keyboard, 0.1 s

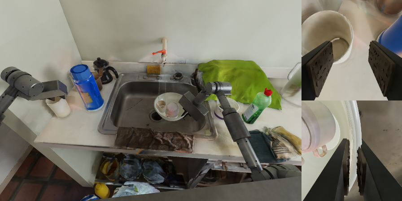R 199 690 554, -20 95 24, 62 31 -71, 6. L -476 502 526, -15 83 53, 96 0 27, 39. Base. Head -6 45. Camera 657, -1 71 70, 100 1 0

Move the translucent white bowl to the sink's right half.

R> f3 w1 x6
